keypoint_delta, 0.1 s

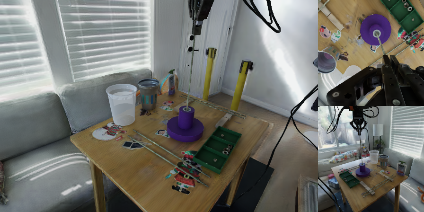R 110 65 576, 1 100 0, 17 0 -99, 7. Camera 424, 1 48 88, 100 -2 0

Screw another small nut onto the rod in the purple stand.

R499501501511501492490501507
